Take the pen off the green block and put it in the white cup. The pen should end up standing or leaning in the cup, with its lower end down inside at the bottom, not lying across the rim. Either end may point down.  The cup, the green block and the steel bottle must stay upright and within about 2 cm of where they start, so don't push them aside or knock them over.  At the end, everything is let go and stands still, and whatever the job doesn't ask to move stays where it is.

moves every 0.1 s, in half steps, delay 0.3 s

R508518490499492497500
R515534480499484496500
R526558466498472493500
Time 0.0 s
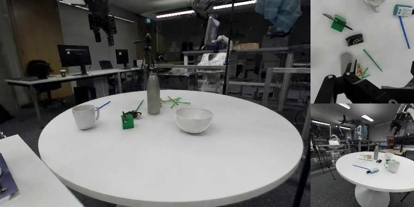C516 R453490425496595530426477563088e376410316

R535574457499466491500
R535572459499466491500
R535576459497464489500
R535576459498462487500
R533570465498464487500
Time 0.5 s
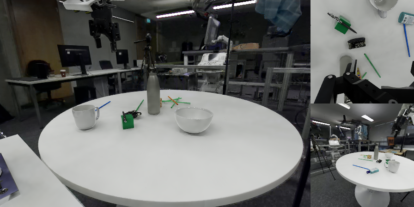C516 R455497421494596528418479554088e378410317

R533574463497464489500
R533578463498462487500
R533572465497464489500
R533578465498464487500
R533580465498462487500
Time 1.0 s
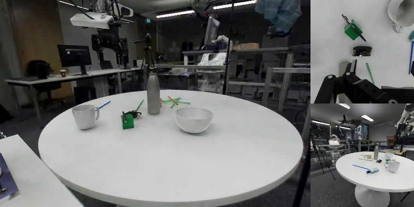C516 R461511413492596525408483535088e382409320

R532574468498464487500
R532580468497464489500
R531584470497462489500
R530578474497464489500
R528584478499464489500
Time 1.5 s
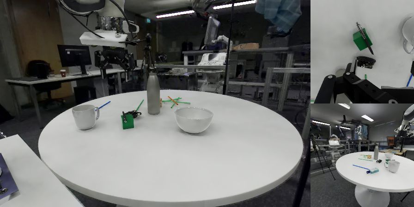C516 R466526406492597522401489512088e389409326

R527582484499464489500
R523578487501466490500
R518558491501476492500
R515550499501480492500
R511542504500482494500
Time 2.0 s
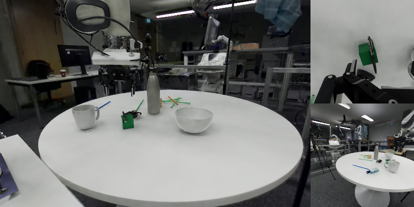C516 R469540402493598518401494492088e395409333

R511536506502484494500
R511534506502486494500
R513528504502488494500
R513524504502490494500
R513520504502490494500
